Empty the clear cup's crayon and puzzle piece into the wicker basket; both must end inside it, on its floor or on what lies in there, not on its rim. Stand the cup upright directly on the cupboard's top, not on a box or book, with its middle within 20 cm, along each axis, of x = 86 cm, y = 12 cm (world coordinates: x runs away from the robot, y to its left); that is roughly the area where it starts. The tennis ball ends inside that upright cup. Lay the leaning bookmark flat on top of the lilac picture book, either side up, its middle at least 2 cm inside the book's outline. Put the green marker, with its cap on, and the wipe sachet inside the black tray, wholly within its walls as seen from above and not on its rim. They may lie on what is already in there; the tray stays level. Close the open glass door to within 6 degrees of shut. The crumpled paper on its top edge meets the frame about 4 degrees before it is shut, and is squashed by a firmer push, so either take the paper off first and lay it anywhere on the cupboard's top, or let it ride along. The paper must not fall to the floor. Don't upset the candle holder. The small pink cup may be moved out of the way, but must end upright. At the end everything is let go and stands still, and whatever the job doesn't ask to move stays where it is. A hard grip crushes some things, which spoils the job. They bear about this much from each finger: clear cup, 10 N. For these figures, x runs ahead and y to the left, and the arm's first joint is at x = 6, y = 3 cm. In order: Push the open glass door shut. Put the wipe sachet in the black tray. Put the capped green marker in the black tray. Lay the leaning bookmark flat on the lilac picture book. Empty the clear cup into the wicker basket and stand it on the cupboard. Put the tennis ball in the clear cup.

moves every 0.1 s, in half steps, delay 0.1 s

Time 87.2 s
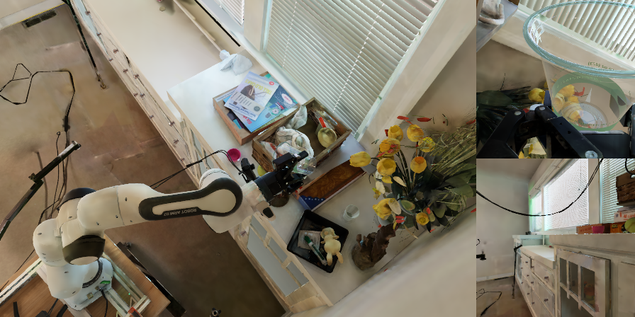C563 R553724362584484551465411529066e389733314

R490500483
R495500486
R500498490
R504498491
R506498492
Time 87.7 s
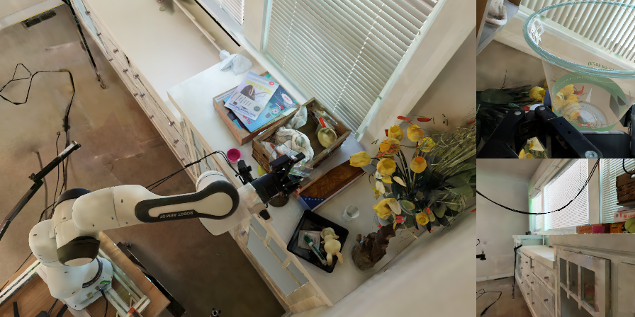C563 R551724361584484552465411529066e387732313

R506498492
R505498494
R505498496
R504500498
hold
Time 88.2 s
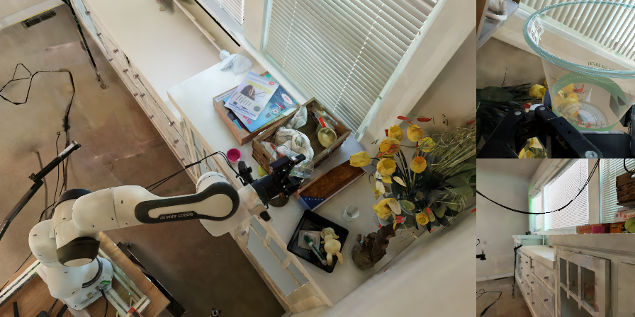C563 R552724359584484551465411529066e387732312

hold
R498498503504500505500
R491498506507500510500
R478496513518500523500
R463494520526500532500
R448492526529500542500
R439492532531500546500
R434498541532500547500
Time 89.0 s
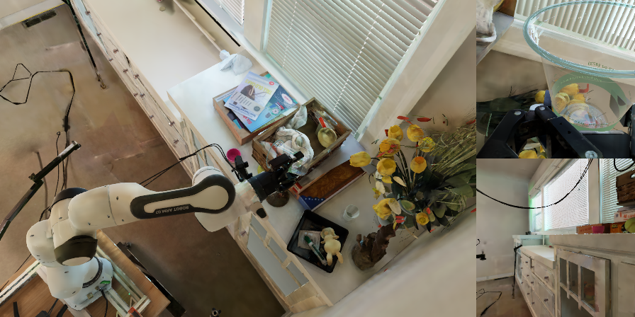C563 R548723362585489551477404517066e385731313

R433502550532500547500
R436510562530498547500
R437514570530496547500
R451512556522498537500
R452512557524500535500
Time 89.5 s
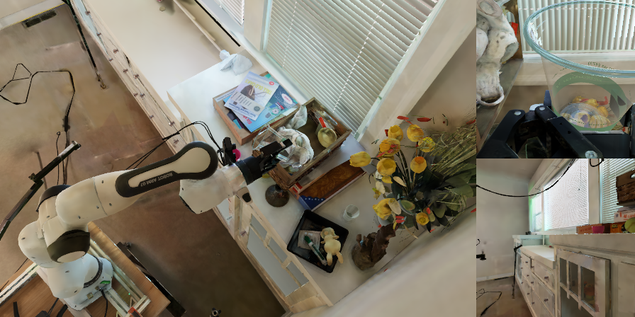C563 R538723374585502553504400498066e379728314

R452512557525500536500
R458510546520502530500
R455508554520502533500
R450506560524500535500
R457502548520502530500
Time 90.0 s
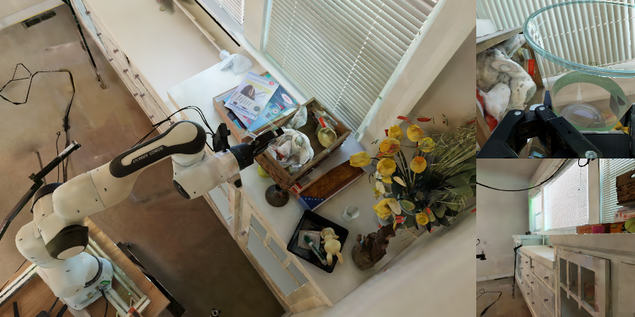C563 R531725386581512557524404486066e376727316

R452502554523502532500
R450500560525502534500
R457498548521502528500
R452502554523500530500
R448504556525500534500
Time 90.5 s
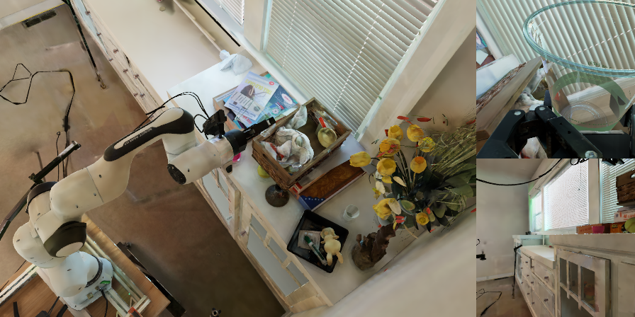C563 R523728399576520562544414475066e373726317

R455502546521500528500
R449508552522498531500
R443514552524498535500
R450512543520498530500
R442518544522498531500
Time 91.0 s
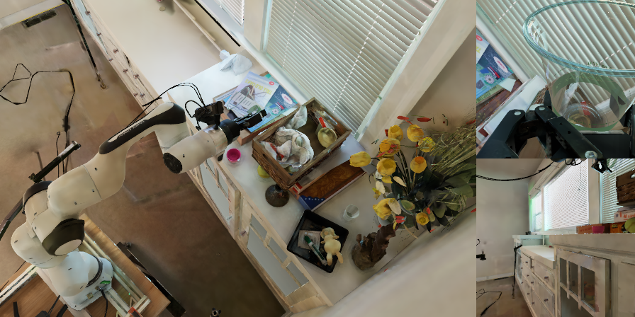C563 R516731409571526566558426466066e372726317

R438524546522496534500
R442522541519496532500
R437526540519496532500
R432530541520498533500
R434530538520498533500
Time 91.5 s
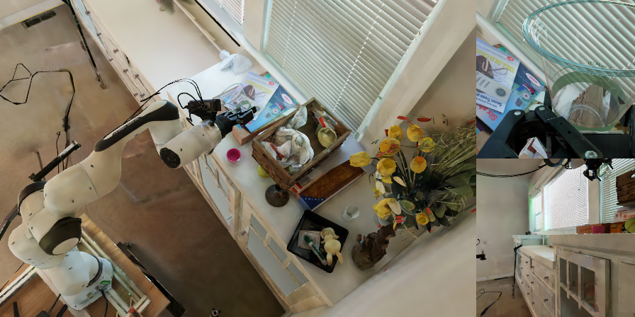C563 R506738419563532571573444461066e369725317

R429532542522498534500
R426536542522498534500
R431532538520498533500
R433538540519498532500
R434544538519498532500
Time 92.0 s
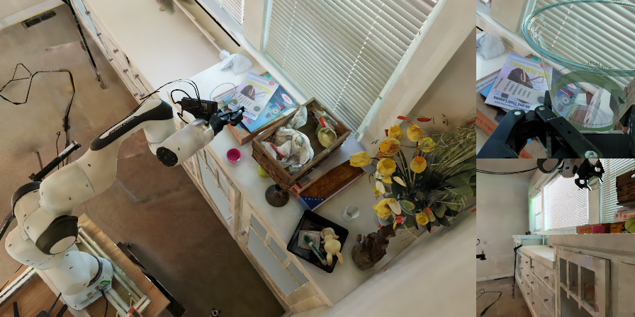C563 R495748427554535576583464458066e366724317

R441544536517498528500
R445550534515498526500
R449556532513498522500
R453556530513498520500
R458562529510498517500
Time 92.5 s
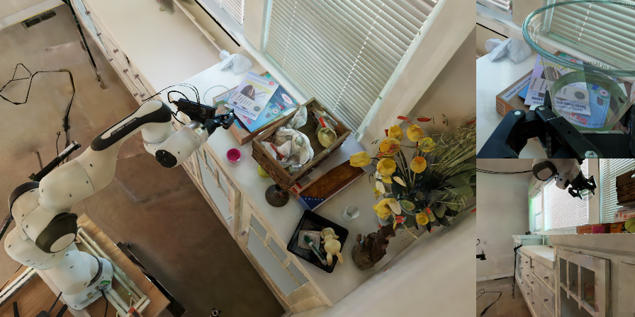C563 R487759433547537580588481456066e365724317

R463568530506498515500
R467572530505498514500
R472578531506498512500
R475582534504498511500
R478584533504498511500
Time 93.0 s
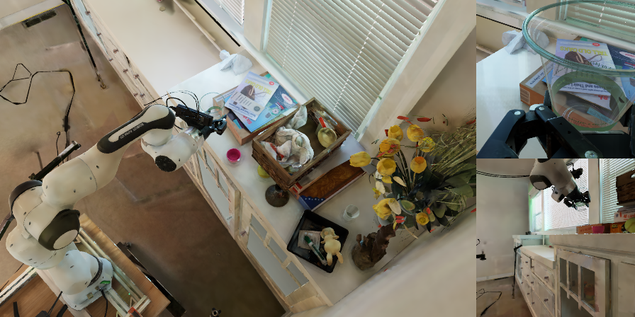C563 R479774437542539582590492457066e366725319

R488558526502498507500
R489558524502498507500
R490562523504500505500
R489570522504500505500
R494574518
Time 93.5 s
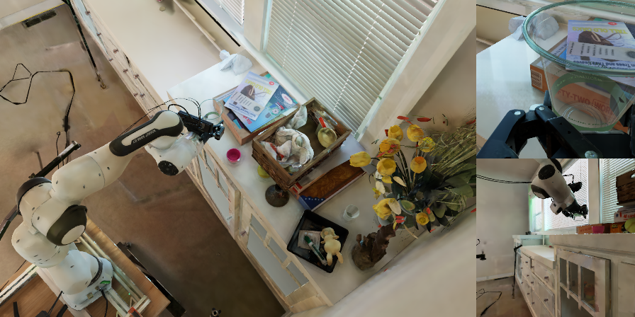C563 R475789441539539583591499458066e369727323

R499568514
R502556511
R504544508
R505534506
R506526505
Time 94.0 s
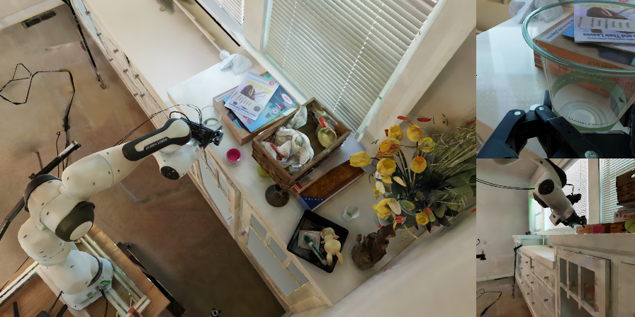C563 R474801442538540583591500458066e373728325

R508520503
R508518503
R508514503
R508516503
R506516502
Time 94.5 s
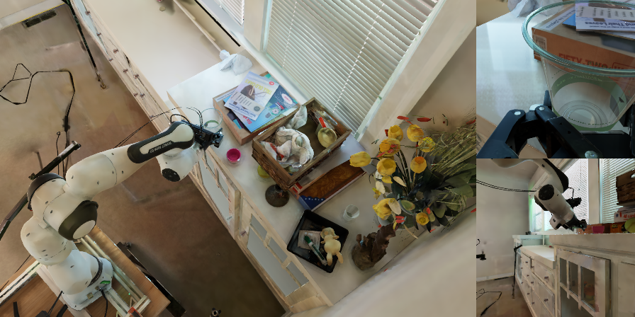C563 R474805442538540583591500458066e374729326

R506514502
R506508502
R506504502
R506500502500500500522
R506500502500500500522
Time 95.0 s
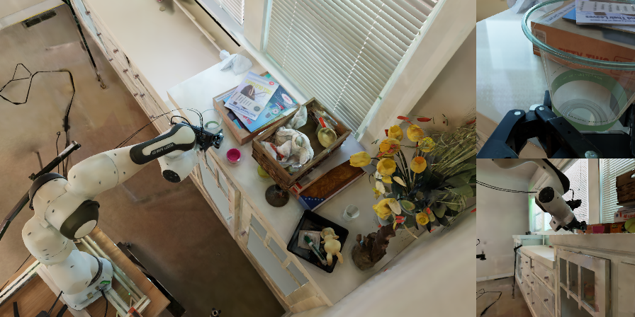C563 R474807442538540583591500459067e375730327

R506500502500500500519
R506500502500500500509
R505500504
R505500504
R504500505
R504498505
R504498505
R502498504
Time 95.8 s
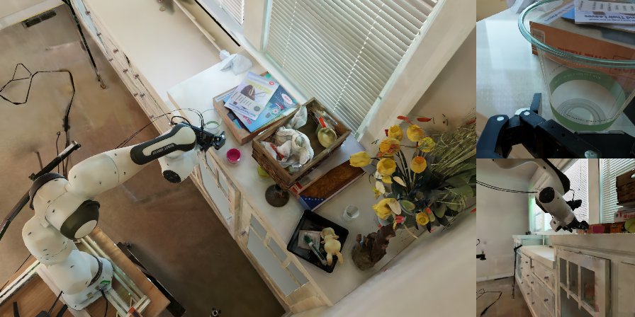C563 R475807442538539584591500459087e375730327

hold
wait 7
R494496488
R487492478
R472480454
R457470430
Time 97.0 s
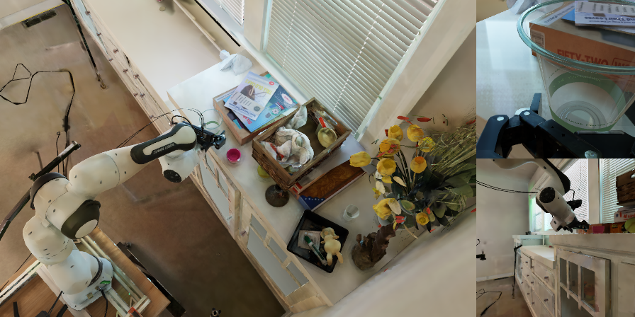C563 R475807442538539584591500459087e374729326

R448464419
R442456407
R441452398
R442454397502500501500
R468460396504506501500
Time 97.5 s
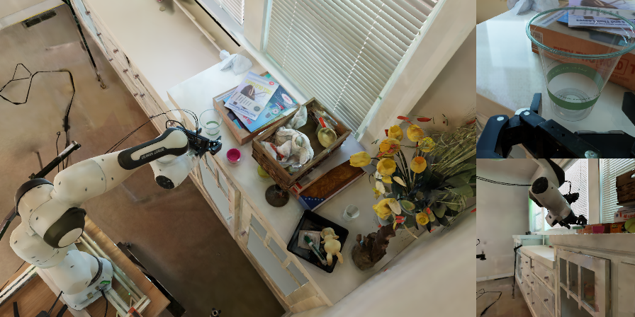C563 R471801432540540582590499457087e367725320

R492466397504510501500
R514470401504512501500
R529474404504514501500
R537476410502514501500
R540478413502514501500
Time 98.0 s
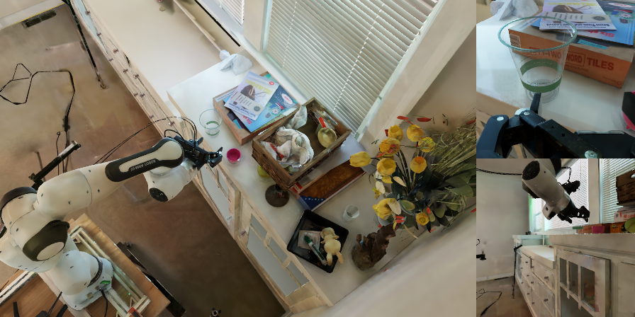C563 R477794414548539579586499449087e360722312

R524484435502510501500
R527486438502512501500
R534488435502514501500
R545486426500516500500
R534488441501514498500
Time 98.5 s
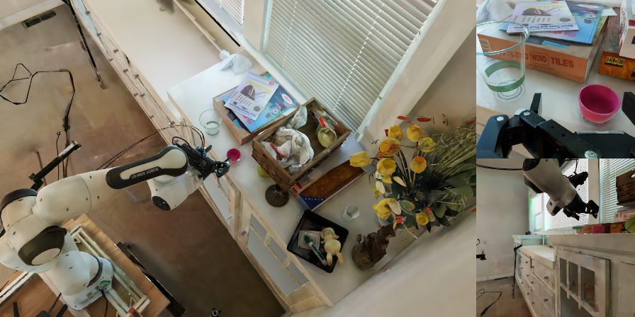C563 R484792404553539575582500443087e360722310

R543488442501516498500
R550490443501516498500
R565492436501520498500
R554496451500516500500
R560504453500518500500
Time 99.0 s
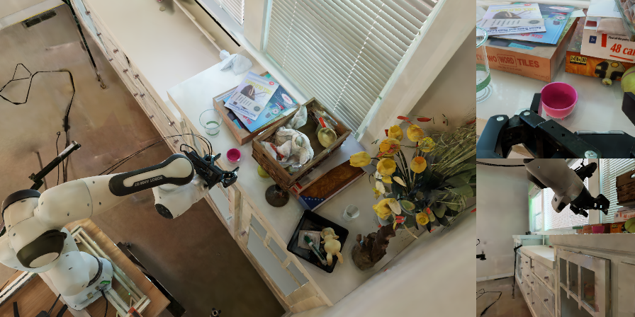C563 R495790392560538570576500435087e362722309

R564508455500518500500
R566510455500518500500
R565508456500518500500
R548506469500514500500
R541506476500512500500
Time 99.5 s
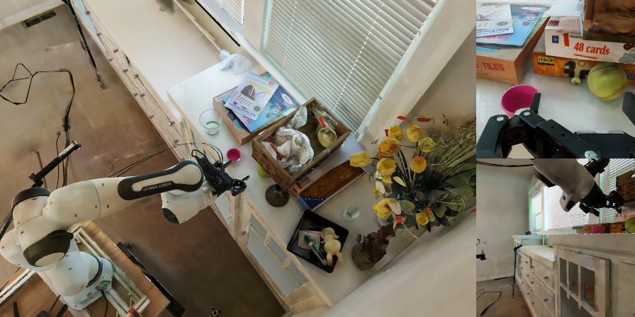C563 R505791385565538566571500429087e366723311

R534504478500510500500
R532504477501510498500
R531502476501510498500
R527502478498510499500
R526502479498508499500
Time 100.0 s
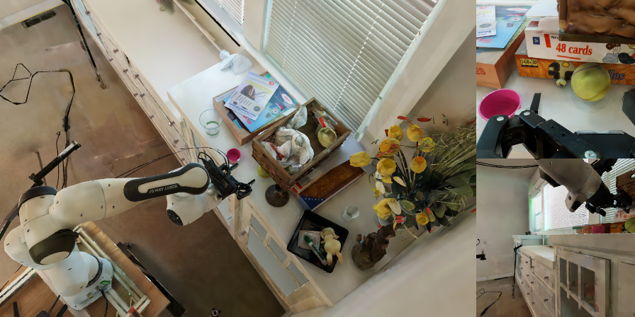C563 R509792382567538563568501427087e369724312

R523502482498508499500
R523504482498508499500
R520504483498508499500
R515504486498508499500
R511502488500506497500
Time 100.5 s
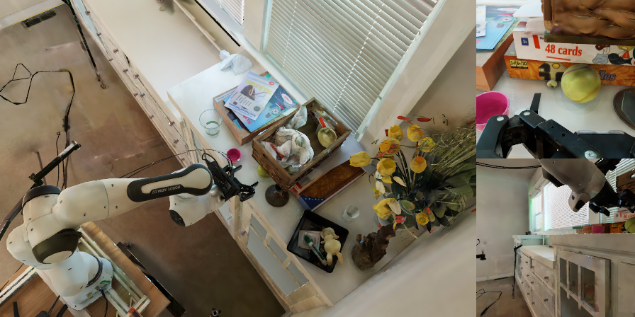C563 R512792381569538562567500426087e371725313

R507500490
R506500489
R506500489
R504500491
R502500494
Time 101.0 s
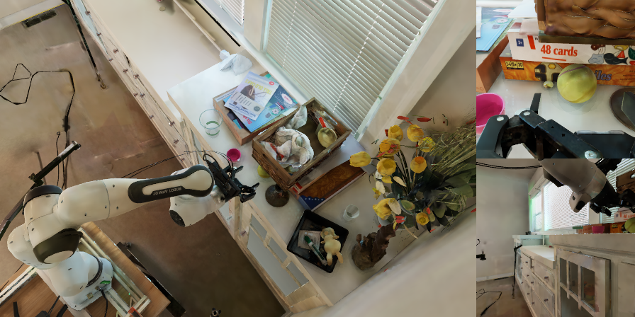C563 R513792380570537561565500424087e371725313

hold
hold
R498502503
R498500503
hold
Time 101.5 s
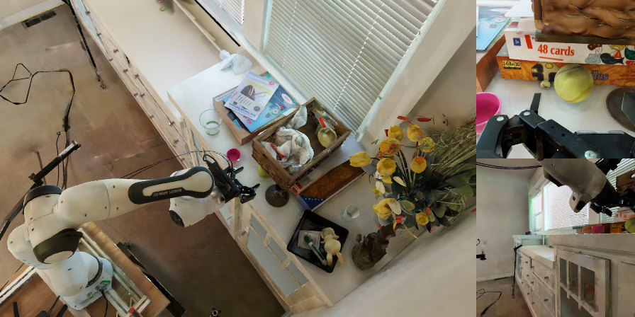C563 R513792379571537560565499424087e371725313

hold
hold
hold
R508506506500500503492
R516510512500500503492
R535522526500500503494
